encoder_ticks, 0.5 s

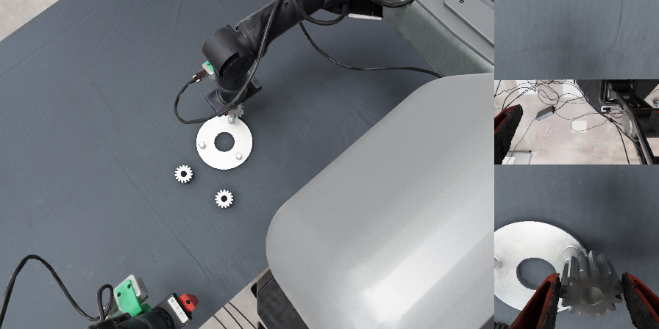R joints 25 161 -79 -17 -89 90, 413 -66 78, -1 -1 -100, -11 -99 1, 42. L joints -32 109 -18 4 88 -89, 157 292 172, -13 -4 -99, -1 -100 4, 97. Camera 201 80 779, 13 -11 -98, -65 -76 0
2328,3881,1150,1851,1038,3070,42,1685,3283,1839,2094,3047,1037,97

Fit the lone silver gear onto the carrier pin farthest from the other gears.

2313,3907,1133,1832,1042,3075,0,1685,3283,1839,2094,3047,1037,97
